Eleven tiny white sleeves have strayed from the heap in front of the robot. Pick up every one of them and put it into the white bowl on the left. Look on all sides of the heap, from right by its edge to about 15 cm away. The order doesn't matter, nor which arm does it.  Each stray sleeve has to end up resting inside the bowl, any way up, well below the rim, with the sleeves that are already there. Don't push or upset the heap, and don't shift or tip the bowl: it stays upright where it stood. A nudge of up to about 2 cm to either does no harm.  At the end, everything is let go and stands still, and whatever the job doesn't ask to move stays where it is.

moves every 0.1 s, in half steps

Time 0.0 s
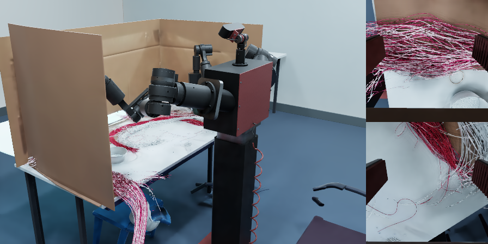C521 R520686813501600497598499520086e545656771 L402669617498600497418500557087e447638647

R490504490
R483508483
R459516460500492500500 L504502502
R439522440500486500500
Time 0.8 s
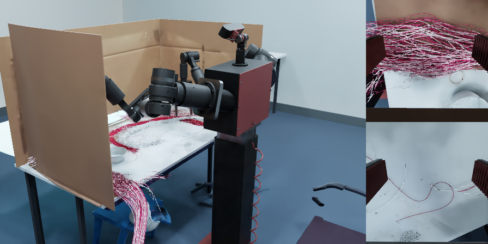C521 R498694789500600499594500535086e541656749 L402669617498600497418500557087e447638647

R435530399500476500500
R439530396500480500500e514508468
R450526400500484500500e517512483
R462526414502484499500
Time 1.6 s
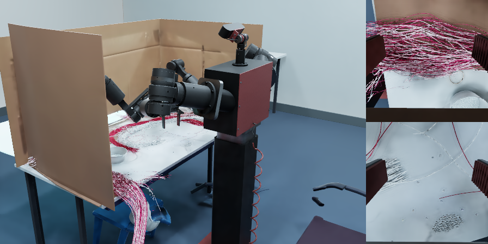C521 R482701761499600500588501548086e543656739 L402669617498600497418500557087e447638647

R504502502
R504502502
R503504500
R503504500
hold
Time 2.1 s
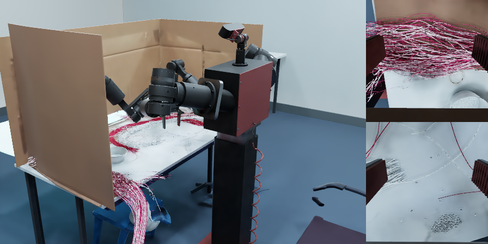C521 R482701761499600500588500548086e544657740 L402669617498600497418500557087e447638647

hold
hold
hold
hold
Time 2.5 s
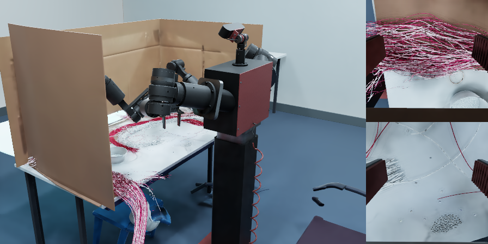C521 R482701761500600501588500548086e544657740 L402669617498600497418500557087e447638647

hold
hold
R498500501500500500460
R496500501500500500460
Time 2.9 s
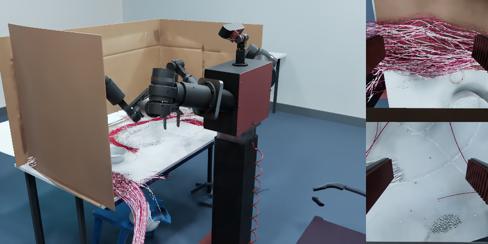C521 R482702761500600500587500548067e544657740 L402669617498600497418500557087e447638647

R491500501500504500460e501504532
R488502504500508500465e499502540
R483504510500512500484
R479504508500518500500
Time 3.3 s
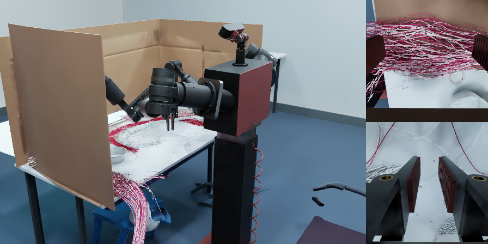C521 R480703762500600500590500543020e543657745 L402669617498600497418500557087e447638647

R473506507500524500500e490490517
R470510507500530500500e489490523
R473514510500530500500
R473518507500530500500
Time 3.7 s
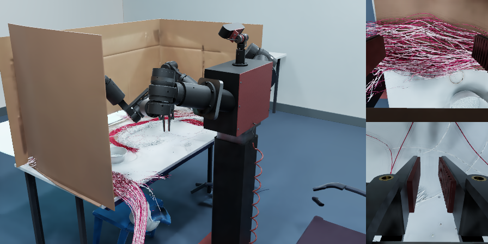C521 R475705764500600500598500522020e541654747 L402669617498600497418500557087e447638647

R481520504500524500500
R487522499500518500500e504504519
R493518500500510500500e508508531
R499516506502502499500
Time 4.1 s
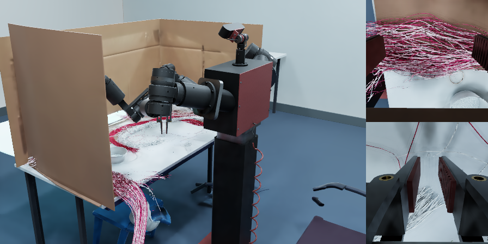C521 R471709764500600500600500508020e541654749 L402669617498600497418500557087e447638647

R500510503
R498506501
Re505504521
Re505504521
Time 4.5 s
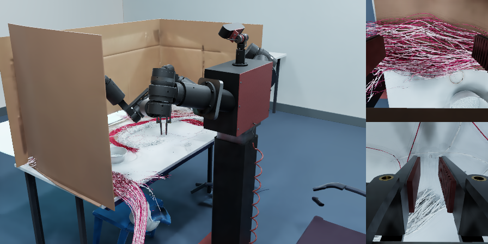C521 R471710764500600500600500507020e541654751 L402669617498600497418500557087e447638647

hold
hold
hold
R500502500500500500491
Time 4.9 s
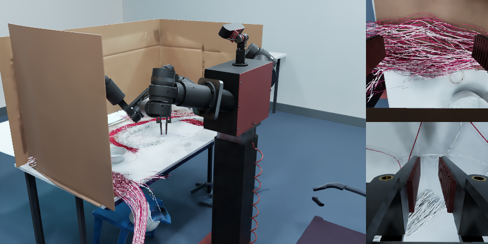C521 R471710765500600501600500507019e541654752 L402669617498600497418500557087e447638647

R501504502500500500491
R501504502500500500494
R502504503e508506521
Re507504527
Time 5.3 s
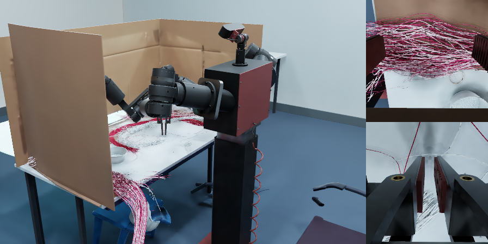C521 R471711765500600500600500507010e542655753 L402669617498600497418500557087e447638647

R502504503
R500506500
R500506500
R500504500
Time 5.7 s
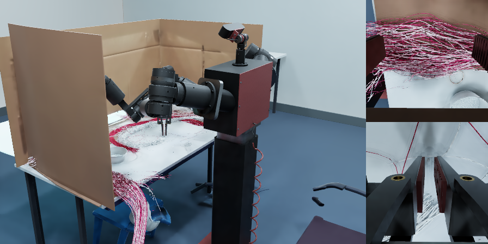C521 R471712765500600501600500507010e542655755 L402669617498600497418500557087e447638647

R500504500e506502518
R500506500e505502521
R501506504
hold
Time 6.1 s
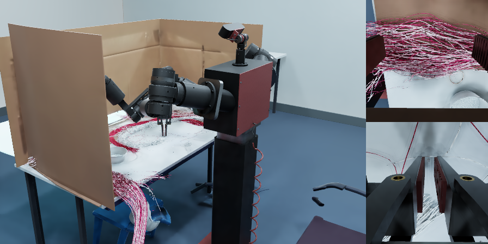C521 R471712765500600500600500507010e543655757 L402669617498600497418500557087e447638647

R500502500
R500502500
R500504500
Re505502514
R500504500e505502516
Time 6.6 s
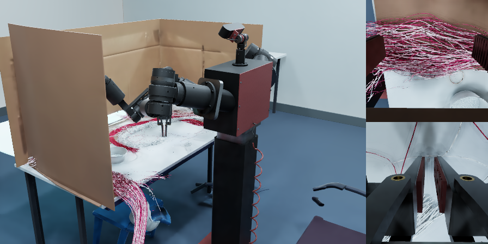C521 R471713765500600500600500507010e543656758 L402669617498600497418500557087e447638647

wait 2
R500502500
hold
R500504500
R500504500
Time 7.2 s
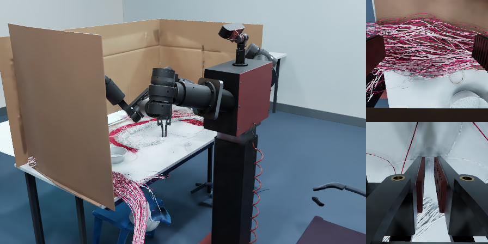C521 R471714765500600501600500507010e544656759 L402669617498600497418500557087e447638647

hold
R500502500
R500504500e504502512
R500504500e504502512
R501504502
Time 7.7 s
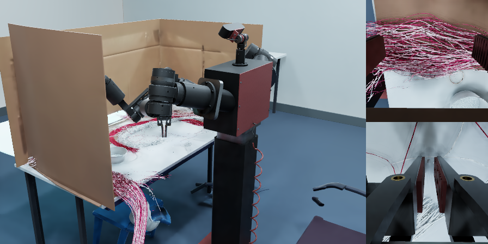C521 R471714765500600500600500507010e544656761 L402669617498600497418500557087e447638647

R500500500
hold
hold
R501498502
R501496502
hold
hold
hold
hold
R500502500
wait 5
R502502499
hold
hold
hold
hold
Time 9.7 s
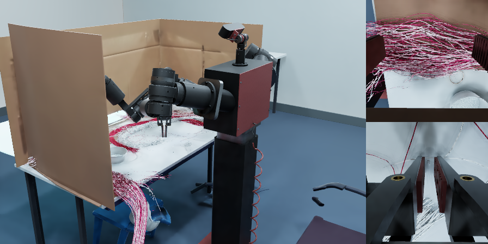C521 R471714765500600500600500507010e544656761 L402669617498600497418500557087e447638647

R500500500500500500495
R500500500500500500495
R500500500500500500495
hold
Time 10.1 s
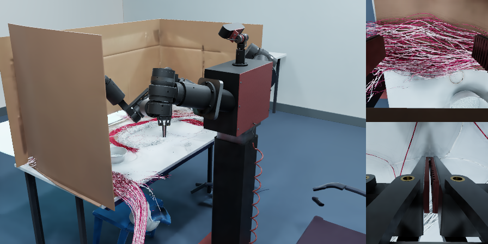C521 R471714765500600500600500507002e544656761 L402669617498600497418500557087e447638647

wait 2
R500494500
R500488500
R500478500
R498470501
R498480501
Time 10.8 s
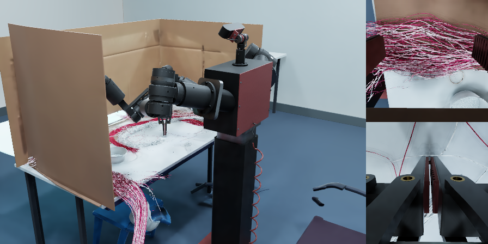C521 R472711765501600500600499507002e543655761 L402669617498600497418500557087e447638647

R498494501
hold
hold
R494490492501490504500
R485482483503480508500
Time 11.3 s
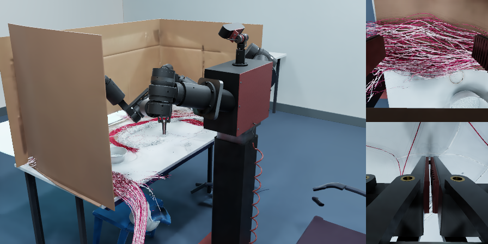C521 R471709764498600501599502512002e543654761 L402669617498600497418500557087e447638647

R472468461505472511500
R459456443506464515500
R446454428506460518500
R441458419505460516500
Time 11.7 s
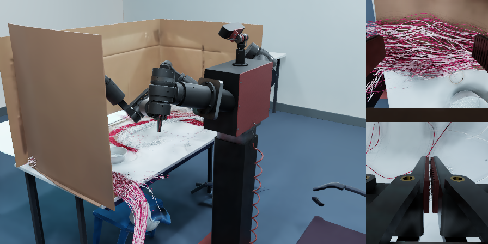C521 R464702754489599503593509534002e541653759 L402669617498600497418500557087e447638647

R438466414506460515500
R437474412507462517500
R437482412506462518500
R436488411505460516500
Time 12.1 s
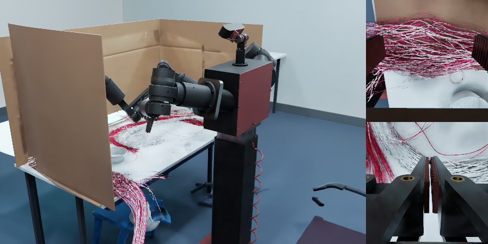C521 R448695734474596502575519564002e537649753 L402669617498600497418500557087e447638647

R436492411506460515500
R437494410506460515500
R437494410506460515500e481474491
R436494411506462515500e481470494
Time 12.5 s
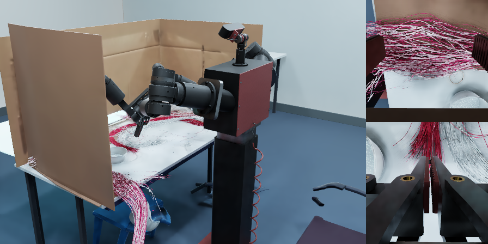C521 R436694717464593497553523582002e534645749 L402669617498600497418500557087e447638647

R435494414507460517500
R437494412505460516500
R438506411505462516500
R440518413506462515500
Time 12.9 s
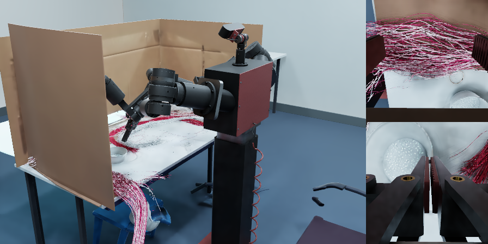C521 R420694697453588489518522596002e530639744 L402669617498600497418500557087e447638647

R453542428504474509500e485470476
R463558443501488504500e487470475
R478550466502492503500
R492532481501492504500
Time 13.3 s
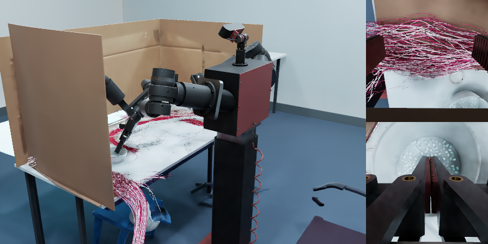C521 R413704687451586485507521598001e528634739 L402669617498600497418500557087e447638647

R497516492
R500506497e496494505
Re495492506
hold
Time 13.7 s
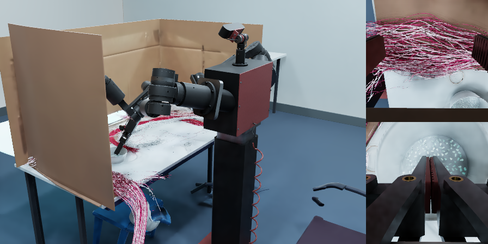C521 R414705685450585484505522598001e529635740 L402669617498600497418500557087e447638647

hold
hold
R498498501500500500522
R500498500500500500522
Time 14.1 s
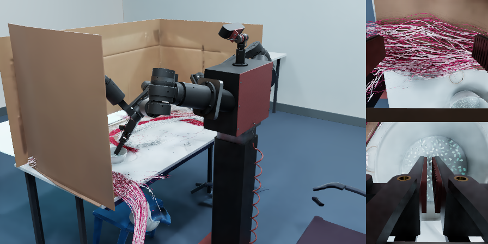C521 R413705685450585484505521598012e528635741 L402669617498600497418500557087e447638647

R505484504500500500516
R510468507e493490527
R528440519e496496550
R542420531
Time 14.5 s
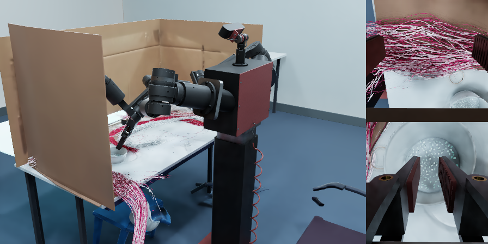C521 R418696688450585483505522597020e528634747 L402669617498600497418500557087e447638647

R537438527
R530464521
R515486511
R504498505
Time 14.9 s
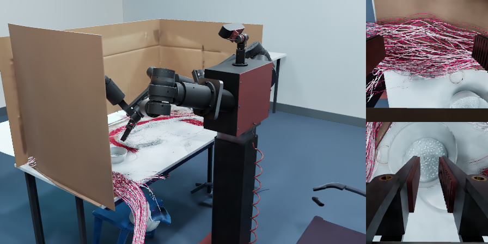C521 R422689691450585484505522598020e529636753 L402669617498600497418500557087e447638647

hold
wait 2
R500496497500498500500e498496501
R501488492502492503500e496490508
R502478482509482509500e493482517
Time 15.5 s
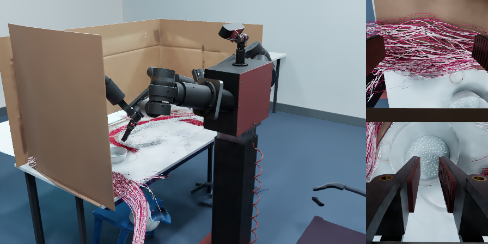C521 R423688690450585483500520598020e528634755 L402669617498600497418500557087e447638647

R506470474513474511500e490472527
R514468468515468514500e489464535
R524472468518462514500e488458545
R537482473522456514500e489448553
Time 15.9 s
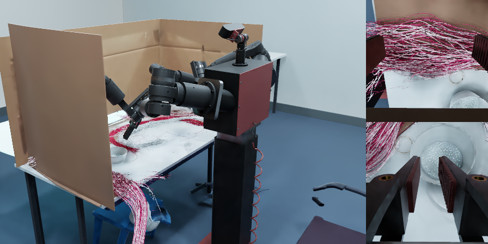C521 R427682683447582479473507596020e526626762 L402669617498600497418500557087e447638647

R553494481525454511500e489438557
R568512495527452507500e493430562
R582528515528452502500e497424564
R595544542529456496500e502416565
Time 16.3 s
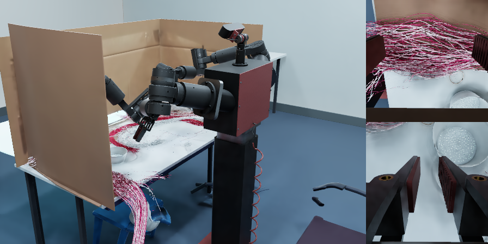C521 R443686682452585477441488580020e525612774 L402669617498600497418500557087e447638647

R605556567531458492500e508412566
R612562594531462488500e516408563
R618562615527470483500e522406561
R622558631526478478500e528408556
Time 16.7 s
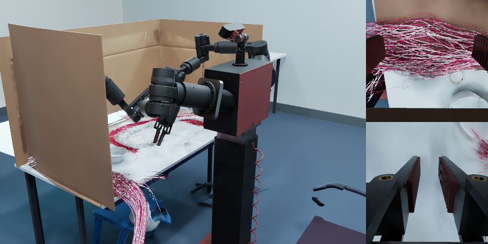C521 R468699702467593485420481557020e528593787 L402669617498600497418500557087e447638647

R625550639522484476500e535412551
R624540640520488476500e540416548
R620528635517494475500e540422542
R613518623512500476500e541432537
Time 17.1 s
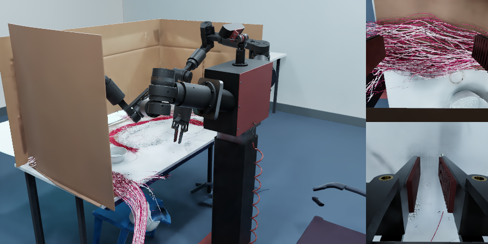C521 R494707729485599495413490548020e536577796 L402669617498600497418500557087e447638647

R603512605509504479500e541440532
R590506588507506483500e538450525
R574500568505504486500e531460519
R551498547503504490500e525470514
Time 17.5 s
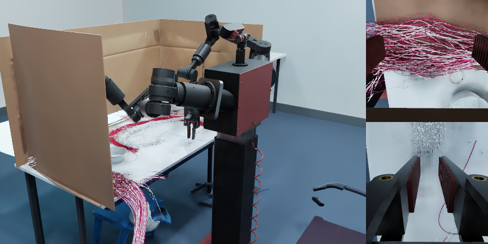C521 R512709746498600500414498550020e543568801 L402669617498600497418500557087e447638647

R529498526501504494500e516482508
R510498510e508492504
hold
hold
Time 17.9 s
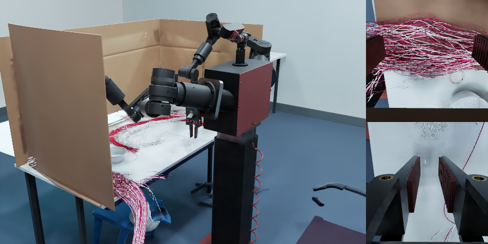C521 R514708748499600500414499551020e544566802 L402669617498600497418500557087e447638647

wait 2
R503512498500500500493
R508522494500500500493
R506524495500500500495
R504522499
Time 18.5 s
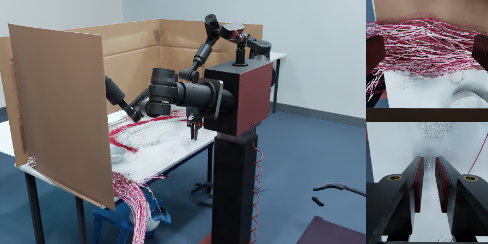C521 R515712747499600500414499551013e543567802 L402669617498600497418500557087e447638647

R501516502
R502512499
R500508500
R500506500
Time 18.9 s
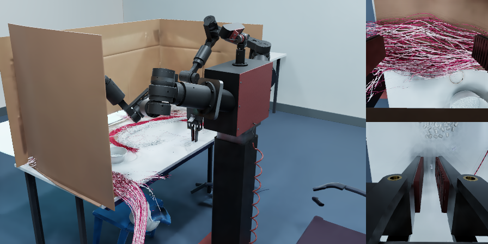C521 R516714747499600500414499551013e542569801 L402669617498600497418500557087e447638647

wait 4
R500500500
R500498500
R500498500500500500495
R500500500500500500495
R500500500500500500495
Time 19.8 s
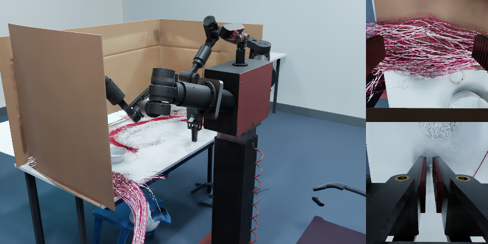C521 R516714747499600500414499551006e542569801 L402669617498600497418500557087e447638647

R500500500500500500495
R500500500500500500495
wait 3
R500494500500500500509
R500488500
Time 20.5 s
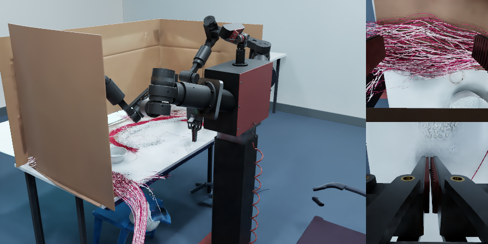C521 R516714747499600500414499551002e542569801 L402669617498600497418500557087e447638647

R500478500
R500470500
R500480500
R498494501
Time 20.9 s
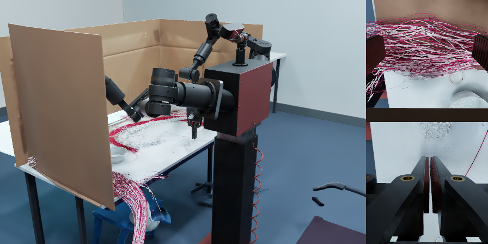C521 R515710747499600500414499551002e544566802 L402669617498600497418500557087e447638647

hold
hold
R491490494498500504500
R482482488496502508500
R457466474495504514500
